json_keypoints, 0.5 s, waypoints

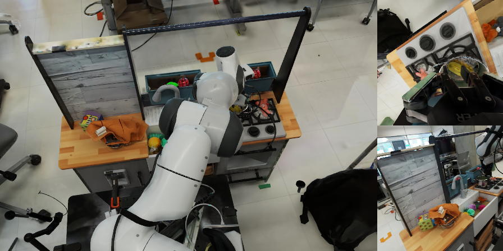R 661 -389 132, -3 -25 -97, 45 86 -24, 36. Camera -139 -80 1271, 53 -6 -84, -12 -99 0
{"arm": {"points": [664.8, -359.2, 248.6, 648.4, -413.2, 139.1, 673.7, -364.9, 125.9]}}

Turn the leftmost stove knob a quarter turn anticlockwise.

{"arm": {"points": [623.4, -373.0, 251.4, 601.7, -397.1, 132.5, 648.1, -365.6, 130.9]}}
